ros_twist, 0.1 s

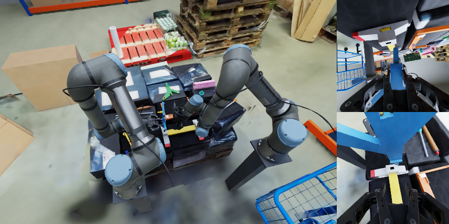R 386 64 105, 9 44 -89, 99 -16 2, 61. L 396 151 150, -2 -96 -29, 98 -7 17, 37. Camera -264 245 1146, 59 -12 -79, -22 -98 -1

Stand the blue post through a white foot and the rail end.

right_twist: {linear: {x: 0.000, y: 0.000, z: 0.000}, angular: {x: 0.00, y: 0.00, z: 0.00}}
right_gripper: {position: 0.061}
left_twist: {linear: {x: -0.008, y: -0.006, z: -0.003}, angular: {x: 0.00, y: 0.13, z: 0.09}}
left_gripper: {position: 0.000}
